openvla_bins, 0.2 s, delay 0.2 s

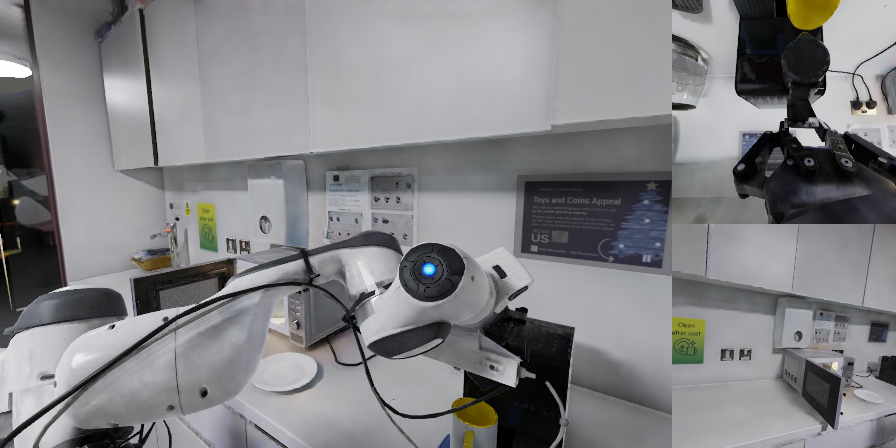R 293 170 619, 57 35 75, -78 -8 63, 50. Camera 560, -2 -99 -14

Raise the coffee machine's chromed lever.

128 128 128 127 128 128 184
